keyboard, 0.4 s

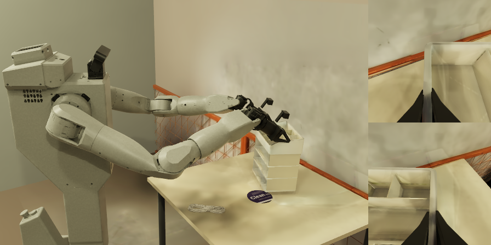R 460 668 1596, 82 57 9, 10 1 -99, 8. L 438 675 1819, 82 57 10, 11 2 -99, 8. Base. Camera 943, 0 34 94, 100 0 0

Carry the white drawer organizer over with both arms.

R> a15 r2 w30 q5 x8 L> a36 r3 w27 q5 x8 B 0 0 0.1
